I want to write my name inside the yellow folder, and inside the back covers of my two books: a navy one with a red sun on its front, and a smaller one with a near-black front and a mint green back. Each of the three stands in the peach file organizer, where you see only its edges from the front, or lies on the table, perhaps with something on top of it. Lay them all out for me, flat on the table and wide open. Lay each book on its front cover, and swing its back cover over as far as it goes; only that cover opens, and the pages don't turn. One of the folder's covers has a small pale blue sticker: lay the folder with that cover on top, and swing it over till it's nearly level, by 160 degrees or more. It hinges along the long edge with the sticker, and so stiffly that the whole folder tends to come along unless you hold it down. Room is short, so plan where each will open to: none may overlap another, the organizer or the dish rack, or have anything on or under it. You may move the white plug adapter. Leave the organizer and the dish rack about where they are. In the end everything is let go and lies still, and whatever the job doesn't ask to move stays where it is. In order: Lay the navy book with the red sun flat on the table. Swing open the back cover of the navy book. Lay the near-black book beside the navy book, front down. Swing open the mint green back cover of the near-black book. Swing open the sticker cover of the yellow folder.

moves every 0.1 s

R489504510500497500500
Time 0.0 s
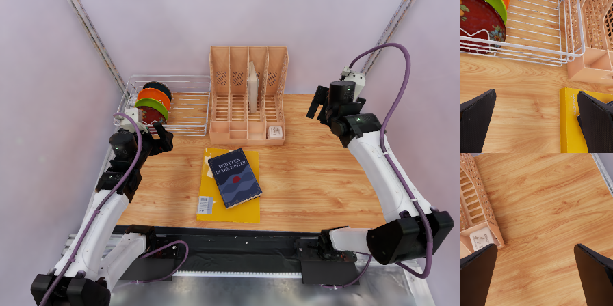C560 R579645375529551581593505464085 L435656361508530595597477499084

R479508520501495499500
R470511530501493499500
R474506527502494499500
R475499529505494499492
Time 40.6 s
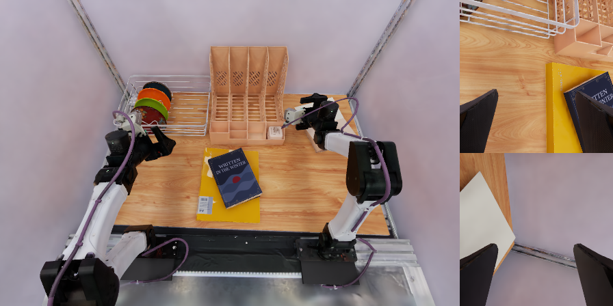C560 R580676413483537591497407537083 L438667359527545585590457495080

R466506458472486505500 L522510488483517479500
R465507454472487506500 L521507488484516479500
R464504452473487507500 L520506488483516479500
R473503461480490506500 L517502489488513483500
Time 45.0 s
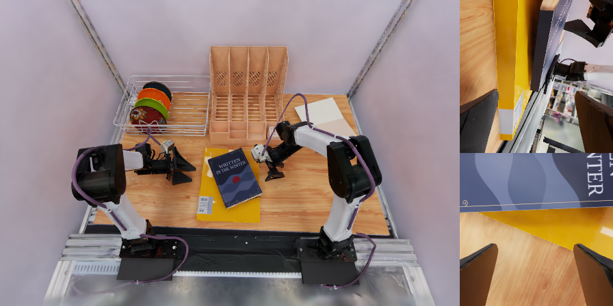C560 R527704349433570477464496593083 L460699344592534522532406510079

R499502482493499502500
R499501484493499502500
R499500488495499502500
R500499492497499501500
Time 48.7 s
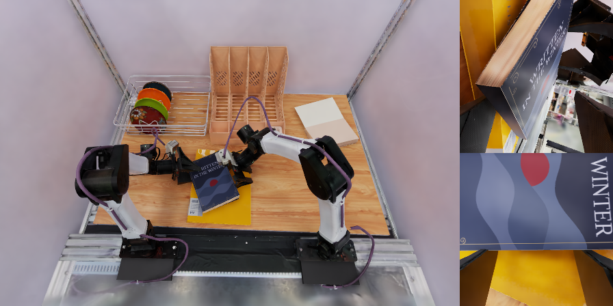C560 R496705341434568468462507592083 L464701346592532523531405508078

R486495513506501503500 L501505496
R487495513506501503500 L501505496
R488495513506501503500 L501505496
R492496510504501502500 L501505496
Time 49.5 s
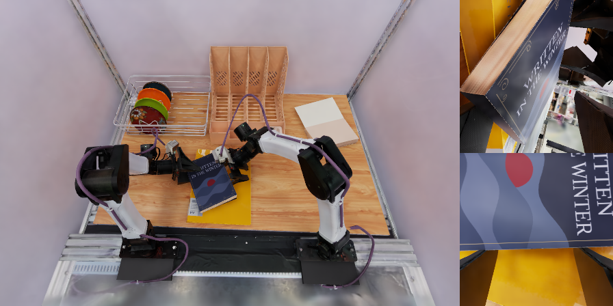C560 R493704345432568472463501593083 L464701346592532523531405508078

L501505496
L501505496
R502501499 L501505496
L501505496
L501505496
L501505496
L501505496
L501505496
L501505496
L501505496
L501505496
L501505496
L501505496
R501504499 L500505497
R501507499498500499500 L500505497
R501511499497500498500 L500504497
R501514499497500498500 L499504498
R501514499497500498500 L499503498
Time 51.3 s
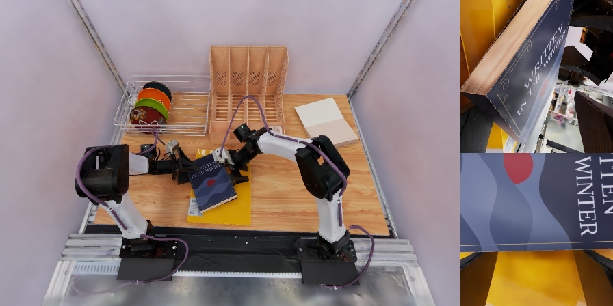C560 R493707344433568471463504593083 L464701346592532523531405508078

R500512500497500498500 L498503498
R500507501 L495503498
R500506501 L492503498
R501506499 L487503498
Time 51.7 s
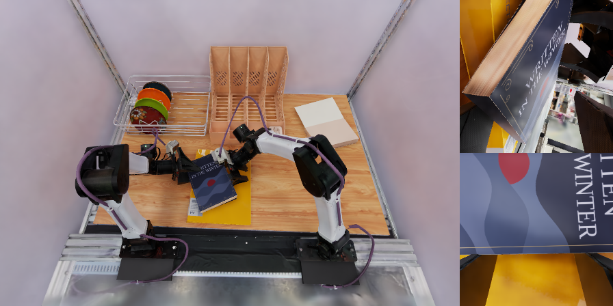C560 R493708345433568470463504593083 L464701345592532522531405507078

R501506498 L482502498
R502506498 L483502499
R502506498 L483502502
R502506498 L485501506
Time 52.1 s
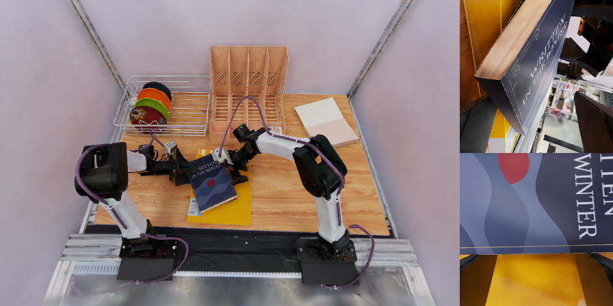C560 R493708345433568470463504593083 L462701344593531520530405510077

R502506498 L485501508500499503500
R501506498 L486500511501498503500
R502506498 L487500513502498503500
R502506498 L487499515503498504500
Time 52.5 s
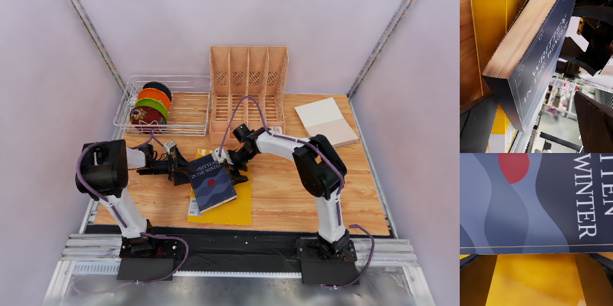C560 R492708345433568470463505593083 L461701344593531518529405513078

R502506498 L488499516504498504500
R502506498 L488499515505498504500
R502505498 L489499513506498504500
R502506498 L489499512506498504500
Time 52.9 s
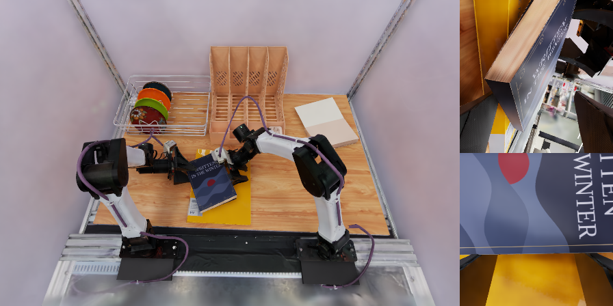C560 R492708345433568470463505593083 L460701345593531518529405513078

R502505498 L489499512505498504500
R502506498 L489499512505498504500
R502506498 L491499510505498503500
R502505498 L495498505
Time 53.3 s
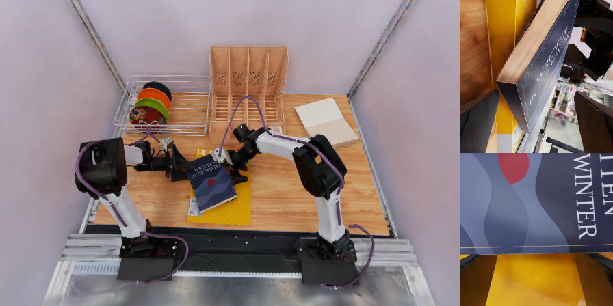C560 R492708345433568470463505593083 L457702348591535521533406509078

R502506498 L500497500
R502506498 L502496499
R502505498 L502496499
R502506498 L502496499
R502506498 L502496500
R502506498 L502496500
R502505498 L502496499
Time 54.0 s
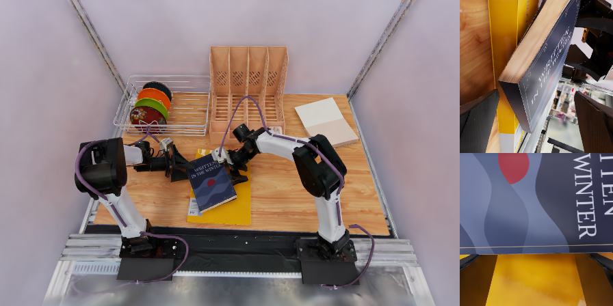C560 R492708345433568470463505593083 L457702348591535522534406509078

R502505498 L501496500
R502505498 L501496500
R502505498 L501496500
R502506498 L501497500
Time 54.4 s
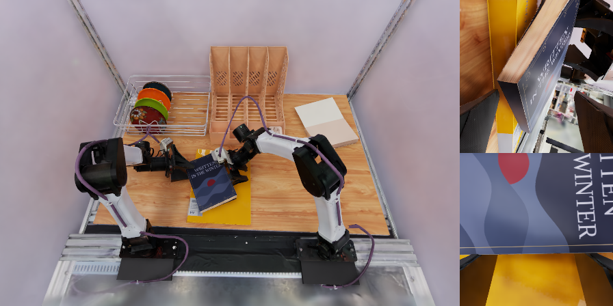C560 R492708345433568470463505593083 L457702348591534522533406510078

R502505498 L500497500
R502505498 L500498500
R502505498
R502505498
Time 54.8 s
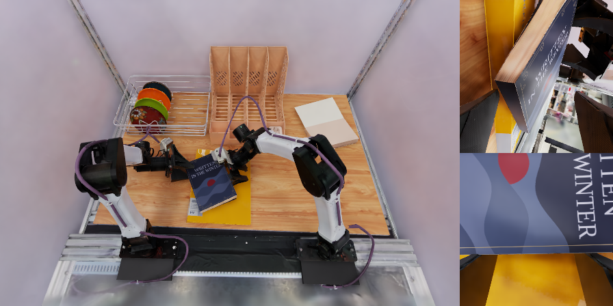C560 R492708345433568470463505593083 L457701348592533521532406510078

R502506498
R502505498 L502499502500500500495
R502505498 L505498504500500500495
R502505498 L506494505500500500484
R502505498 L507490506501500501487
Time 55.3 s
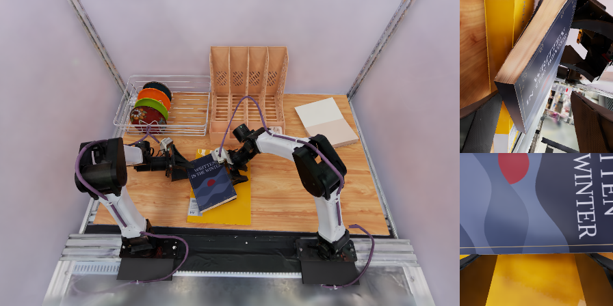C560 R492708345433568470463505593083 L458701349592533522531406512066

R502506498 L509486503502500501481
R502506498 L511484500503501501489
R502505498 L513488497503501501490
R502506498 L514493493
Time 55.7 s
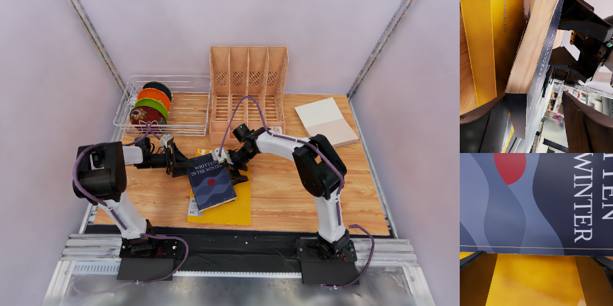C560 R492708345433568470463505593083 L459697350591534523533406509050

R502506498 L514498491
R502505498 L514500490
R502505497 L514500490
R502506497 L514500490
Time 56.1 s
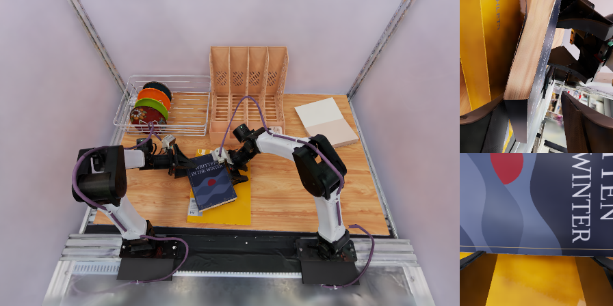C560 R493708345433568470463504593083 L462696348591534523533406509049

R502505498 L512499491
R502505498 L510499492
R502505498 L508499494
R502505498 L507500494
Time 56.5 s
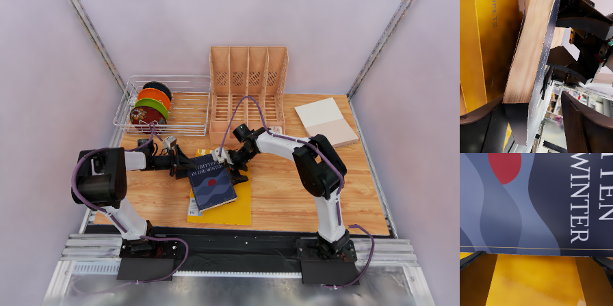C560 R493708345433568470463504593083 L463696348591534524533406510049

R501505498 L507500494
R502505497 L507500494
R502505497 L506500495
R502505498 L503499496
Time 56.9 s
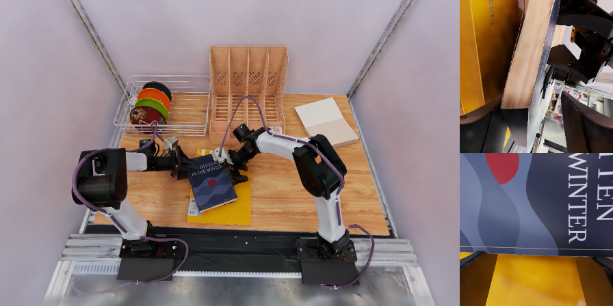C560 R493708345433568470463504593083 L464697347591535523533406509049

R502505498 L501499498
R502505498 L501499499
R501505498 L500499499
R502505498
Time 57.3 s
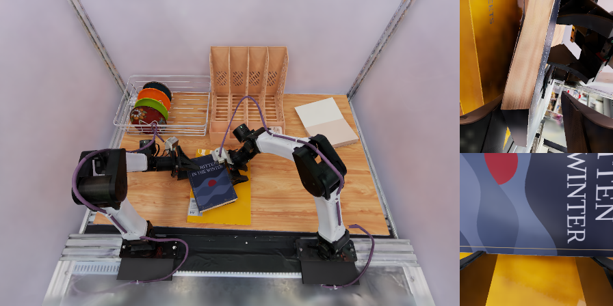C560 R493708345433568470463504593083 L465697346591535523533406510049

R502505498 L500499499500500499460
R502505498 L500499499500500499460
R501505497 L500498500500500499463
R501505497 L500497502501500499477
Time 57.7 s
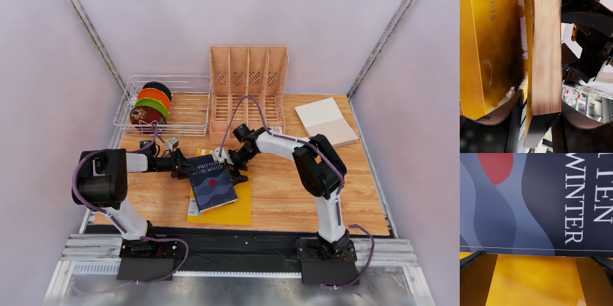C560 R493708345433568470463504593083 L465697346591535522533406511024

R501505497 L500497502501500499477
R501505497 L500497502501500499477
R503498498 L498493502
R505491498 L496488502
R510488499499500499494 L497476502505502502490
R516484499499500499494 L497465502510504504490
